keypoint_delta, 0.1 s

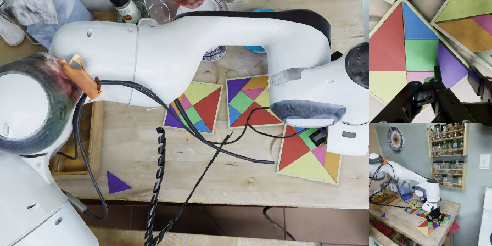R 140 837 221, 1 100 0, 85 -1 53, 41. Camera 856, -22 93 30, 97 23 0

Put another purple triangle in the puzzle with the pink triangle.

R499501500504500504491500496
